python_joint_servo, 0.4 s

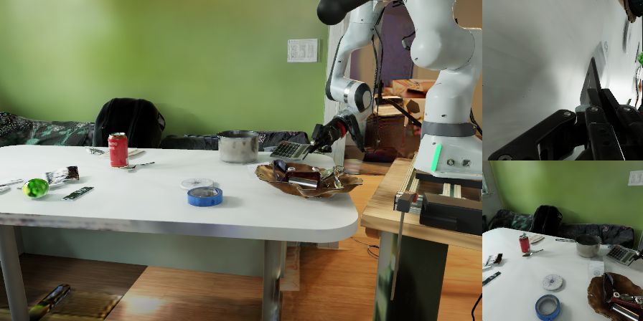R joints -33 34 -6 -133 74 110 -77, 421 -94 58, 39 79 -46, 23 40 89, 9. Camera -30 1141 352, 51 -83 -25, -85 -52 0
arm.servo_j([-0.583, 0.595, -0.103, -2.320, 1.300, 1.926, -1.342])
arm.gripper.move(0.009)

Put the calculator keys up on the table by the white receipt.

arm.servo_j([-0.577, 0.576, -0.088, -2.377, 1.333, 1.952, -1.409])
arm.gripper.move(0.000)
